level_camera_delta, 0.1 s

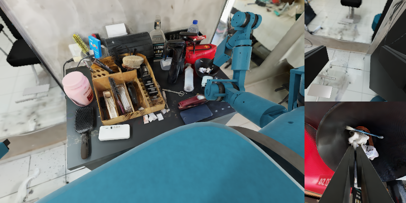R 366 567 696, -22 95 24, -36 15 -92, 3. L -636 607 199, -37 64 67, 87 -1 49, 72. Base. Head -30 54. Camera 650, 2 81 59, 100 -2 0

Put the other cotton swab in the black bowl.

R501506503500500500497 L500500500
